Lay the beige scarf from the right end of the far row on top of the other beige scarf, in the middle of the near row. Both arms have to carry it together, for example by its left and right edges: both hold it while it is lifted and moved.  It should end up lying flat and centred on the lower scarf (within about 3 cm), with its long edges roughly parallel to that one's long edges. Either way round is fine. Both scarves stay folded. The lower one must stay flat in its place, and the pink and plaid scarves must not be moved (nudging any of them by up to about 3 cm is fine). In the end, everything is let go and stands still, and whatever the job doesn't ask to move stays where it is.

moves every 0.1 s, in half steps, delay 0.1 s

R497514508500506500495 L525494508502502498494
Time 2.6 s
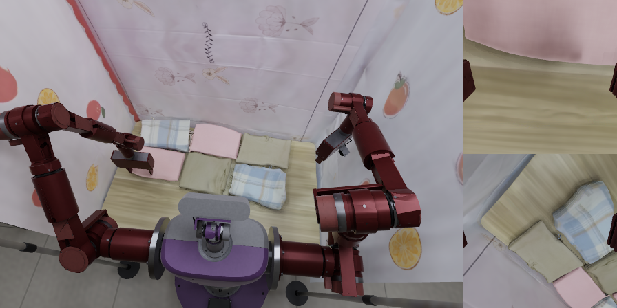C563 R594718359500600502423501436092e570609277 L395787369499600498600501493092e391627336

R493530513498514500495 L550488522506502496494
R491544519498520500489e525502534 L579484532507502491488
R490556525498524500490e533502542 L599480539509504489490e502498500
R486558527498522502488 L607480540511504489487e504500504
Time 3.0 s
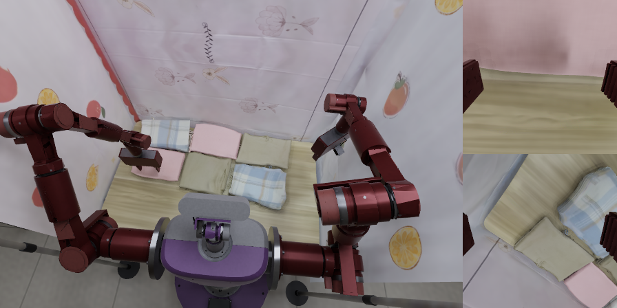C563 R591725365498600503415500448080e571610283 L411784374505600501600495491079e395627336

R486558527498524502490 L611480542509504489489
R486558525498524500487e512514551 L614482543509504491486
R488558525498522500490e524512550 L612484544509504491489
R488558527498522502488 L613486541509504491487e523514518
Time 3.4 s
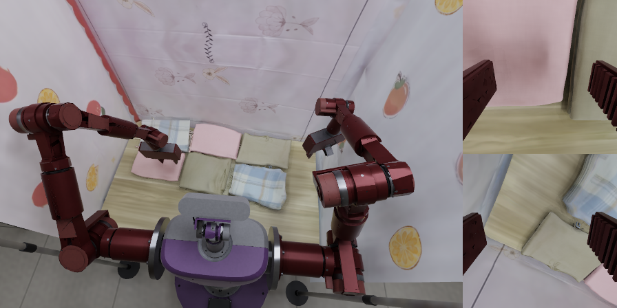C563 R589735370498600502408499462065e573612292 L432781381511599507599490488061e399628337

R488556525498522502490 L613486541509504489490e520516521
R486558525498522500487 L615488541509506489487
R488558527496522500489e518522553 L614490543509502491489
R488558527496520500487e530522552 L613492541507504491486
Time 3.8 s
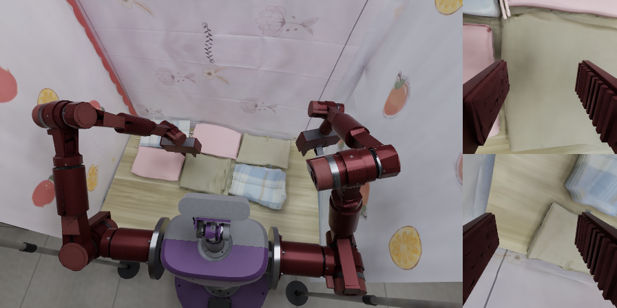C563 R586747376497600502402497478048e573616303 L457779390519597513597483485043e407631341

R486560527498518502489 L615494541507504491489e542530525
R486562525498520500486 L614496543507502491485e544532525
R484564525498520500489 L613500541507504491487
R484570529498520500495e510538557 L617506539509504491494
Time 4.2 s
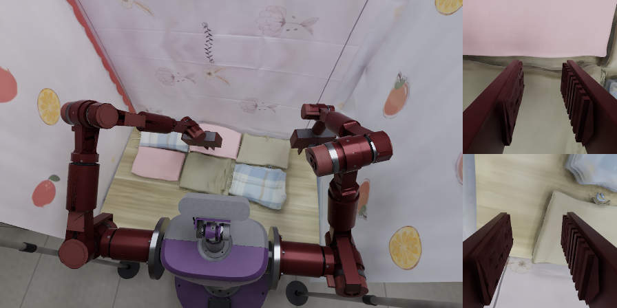C563 R583761384495600502400495495028e575623316 L485778400526595518595477480021e419639346

R486572531498520500500e521540559 L613508540509504491500
R482578533498518502500 L609518536507504491500e552552522
R482582533498520502500 L603526534505502492500
R486572525498516500500 L572528525506502494500
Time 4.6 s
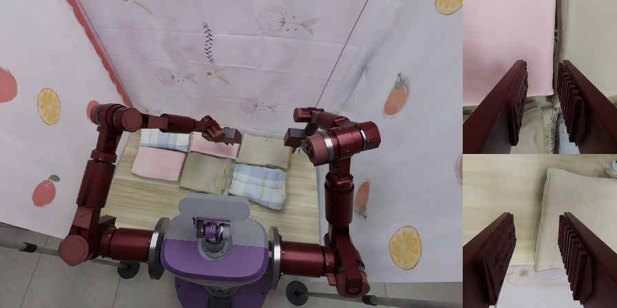C563 R579776392494600502401494511027e576632327 L508781408532592522593473477019e430648350

R487562519498510500500e511542541 L549528516506502494500
R493534509e518522523 L523514508
R498512498 L506502504
R500504496 L500496504
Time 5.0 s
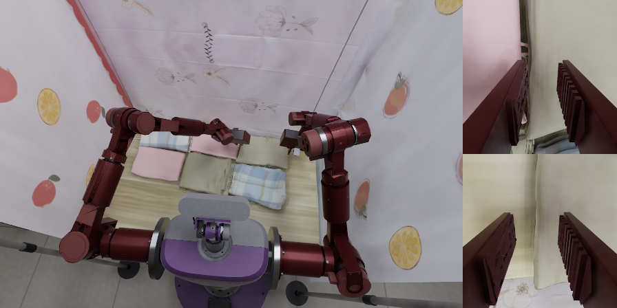C563 R578784395494600502401494516027e577639334 L514786409535591523592470476019e435654352

R500504496 L500498504
L500498504
L502496504
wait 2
R499518516 L506516506
R499534534 L513532513
R498546526500498498500 L511542507
R499550514 L506542504
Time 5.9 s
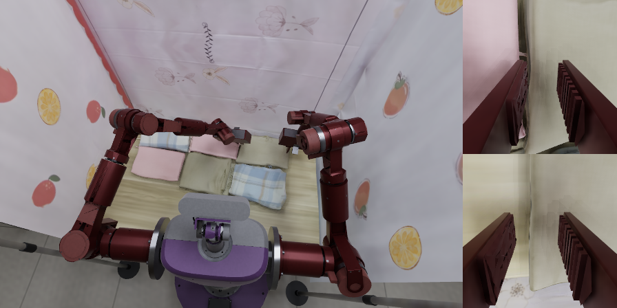C563 R577789400494600502401494515027e578644338 L516790411535591524592471476019e437658353

R500542506e528528524 L504536502
R500536500e536522519 L502532500
R500526500 L502522500
R500520498 L500518500
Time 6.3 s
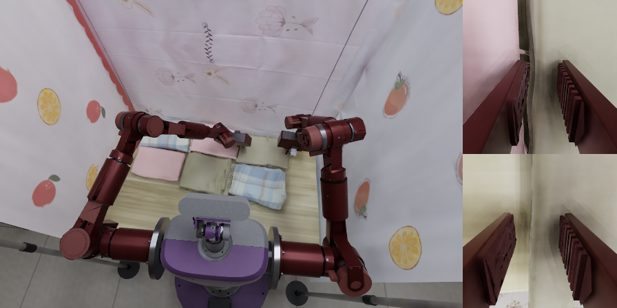C563 R578797400495600502401495514026e580649342 L517796412536590524592470475019e439662355

R500510500500500500474 L500508500498498502481
R500504500500500500474e510504503 L500504500498498502481
R500502500500498500491e510502501 L500500502500500500491
R500500500498498500492 L500500500500500500491
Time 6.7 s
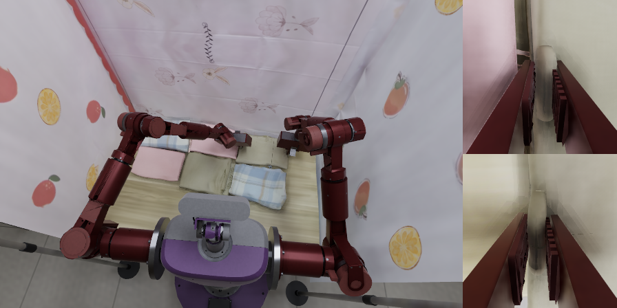C563 R577798401495600502401495515009e581650342 L517797412535591524593471476009e440664355

R500500498500498500492 L500500500500500500491
hold
hold
hold
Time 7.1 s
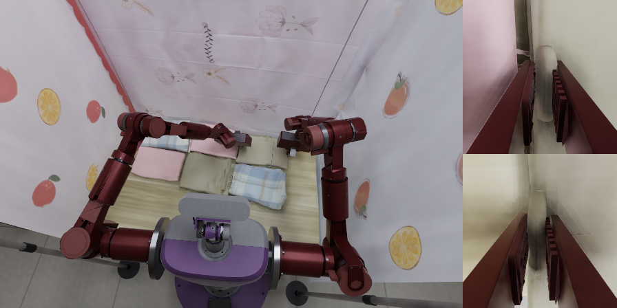C563 R577798401495600503401495515009e581650342 L517797412535591524593471476009e440664355

hold
R498480500 L500478500
R498458500 L500458500
R492434501 L496434500
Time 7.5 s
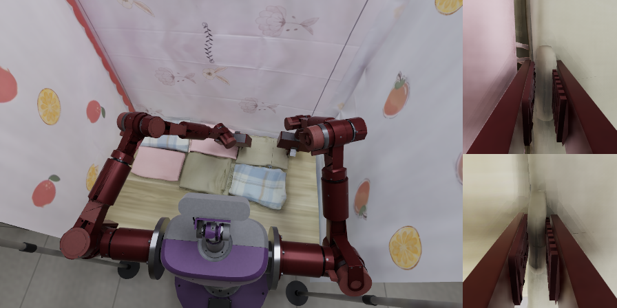C563 R577796400495600502401495514009e581648341 L516796411534591523593471477009e439662354

R484414503 L490414503
R460410501e505450462 L468410500
R438410497500504500492e499454462 L448410498500500502491
R417430486498504502492 L421428490496500506491
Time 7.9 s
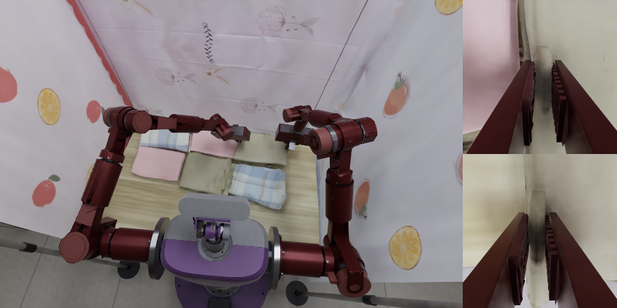C563 R569776399495600501401494514009e580638333 L510777410533592522593472476009e430649350

R400452478 L402450481495500508491
R393468468498504502492 L394466476495498508491
R393478462496504504492e473484482 L393474470495500510491
R394486454496504504492e483488485 L393484464495498510491
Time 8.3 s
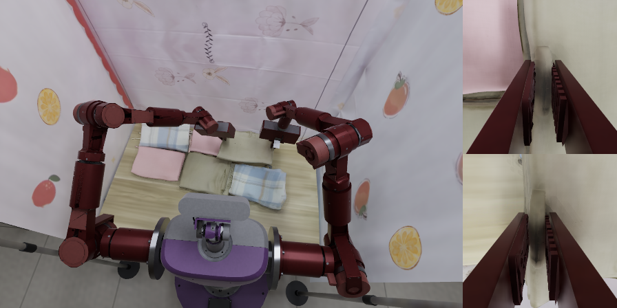C563 R549769394493600500401493515009e573633328 L491769406528594519594477476009e418639347

R396490450498504502492 L394490458495498510491
R400496447498506502492 L400498451493500511491
R399500443496506504492e475496490 L402502449493500511491
R403504441496506504492e484500495 L402510447493498513491
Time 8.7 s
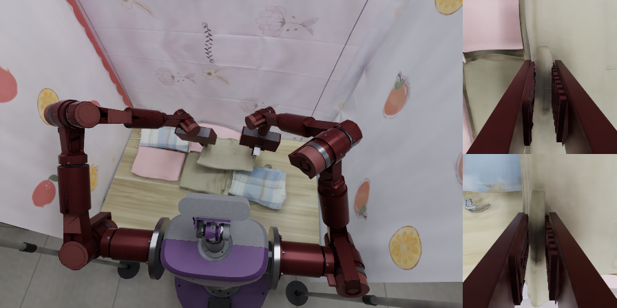C563 R527767383490599497402490518009e565631324 L469768395520597514596483476009e407631341

R403508437496504504492 L404516445493496513491
R415520442496504502492 L416532448493498513491
R426532445496504502492 L428544451493498511491
R455548463e490524523 L451556468494496506491
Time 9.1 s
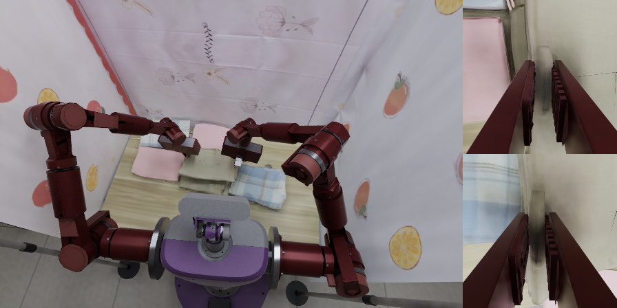C563 R505771369486599495403488521009e559632324 L448775382510599508597492476009e402628338

R478558480e503532536 L471568482
R491554489 L487562493
R498548494 L494552496
R500538498 L498538500
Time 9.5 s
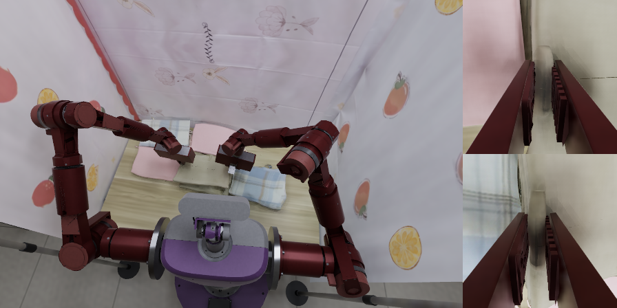C563 R503781367486599495403488522009e557637328 L444786381508599507597494477009e405631341

R500528500 L500528500
R500516498e515512517 L502514500e516506505
R498504498e515504511
hold
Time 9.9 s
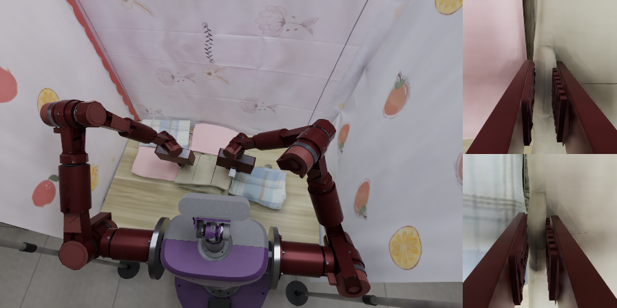C563 R503786367487599495403489522009e557641332 L443791380508599507597494478009e409634344

hold
hold
R498500500500502502514 L500500502500500500514
R498500500500502502514 L502500502500500500513
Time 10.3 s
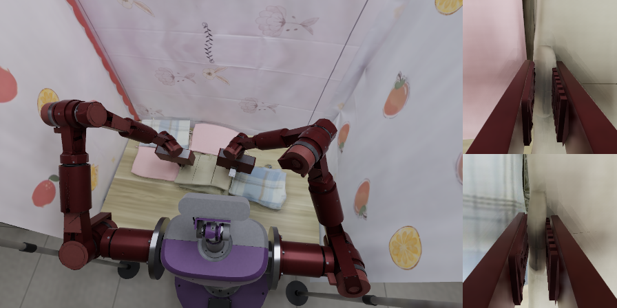C563 R503786367487599495403489522013e558641332 L443791380508599507597494478013e409634344

R500500500500502500505 L502500502502500500505
hold
hold
hold
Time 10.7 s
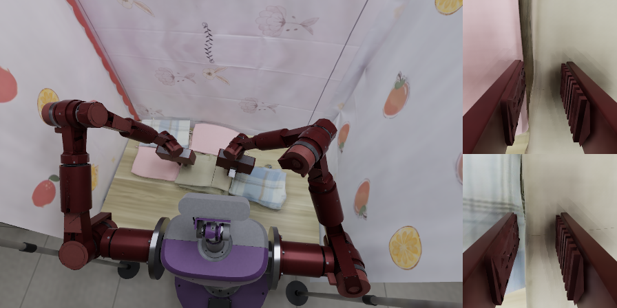C563 R503787366487599495403488522022e558641332 L444791381509599508597493478022e409634344

R500486500 L500486500
R500472500 L500474500
R502454500500500500506 L498456500500500500505
R504442500500500500506e554478498 L496440502500500500505
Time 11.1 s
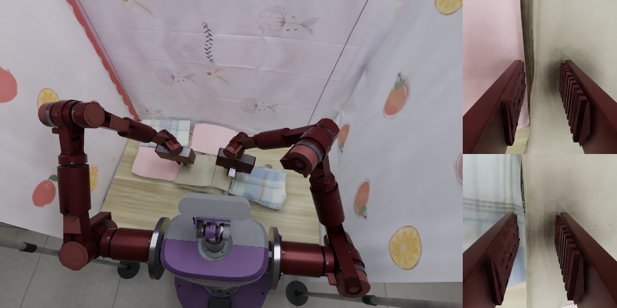C563 R503781366487599494403488522026e562638331 L444786381508599508597494478025e406631341

R510432499502500500511e564474497 L490430505500500500512
R512426499502500502510 L486426505500500500510
R514436499500500502505 L486438505502500498505
R514454499 L486454505
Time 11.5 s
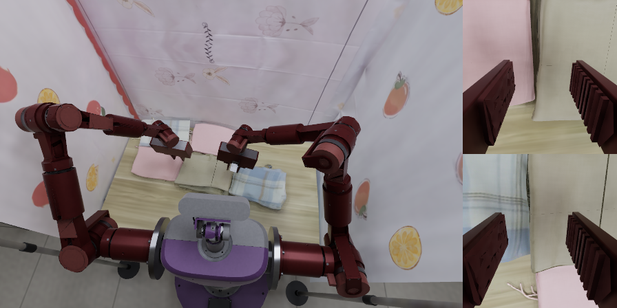C563 R505769366486599495403488522038e570633329 L441773382508599508597493478037e399625335

R508476499 L492476503
R502492500 L498494502
hold
hold
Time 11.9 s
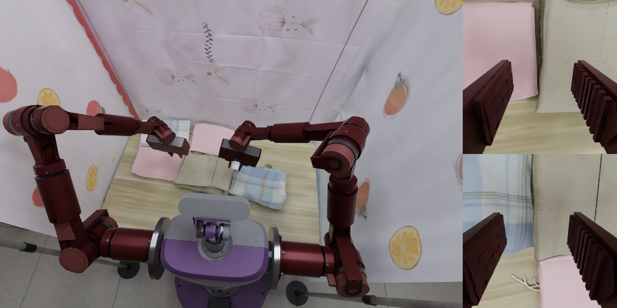C563 R506764365486599495403487523039e574631327 L440768382509599508597493478039e395623331

hold
hold
hold
hold
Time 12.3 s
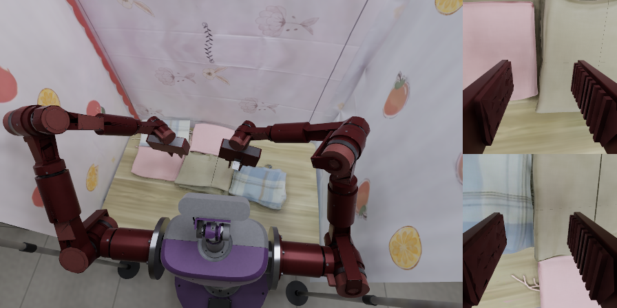C563 R506764365486599495403487523039e574631327 L440768382509599508597493478039e395623331

hold
hold
hold
hold
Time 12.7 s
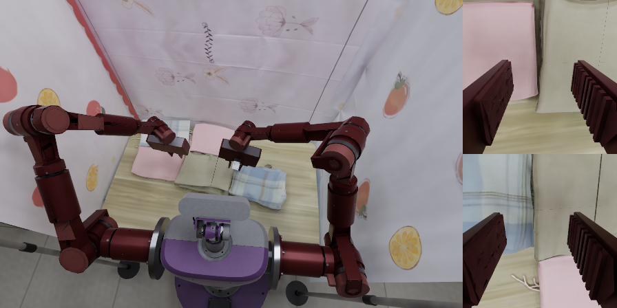C563 R506764365486599495403487523039e574631327 L440768382509599508597493478039e395623331

hold
hold
hold
hold
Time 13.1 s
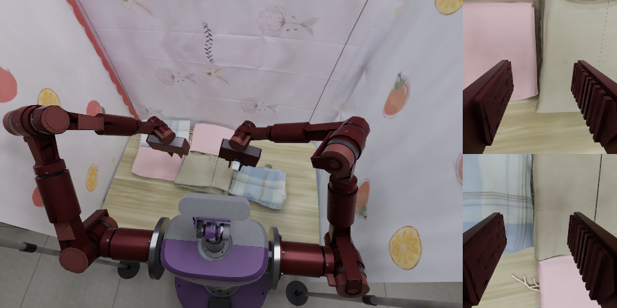C563 R506764365486599495403487523039e574631327 L440768382509599508597493478039e395623331

done
